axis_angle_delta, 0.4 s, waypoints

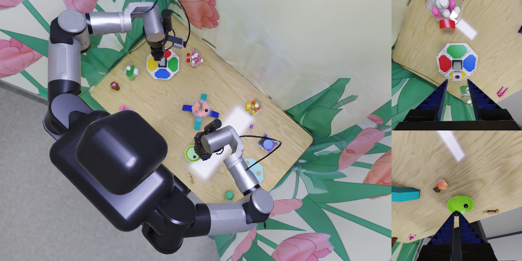R 204 -116 52, -22 13 -97, -54 -84 0, 13. L 412 306 120, 1 -1 -100, -76 -65 0, 51. Camera 157 -153 1235, 9 8 -99, 68 -73 0

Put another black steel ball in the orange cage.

right position: 3.7 3.3 3.2; rotation: 0.01 -0.01 -1.00 25.0; gripper: 0.7
left position: 0.0 0.0 0.0; gripper: 5.3
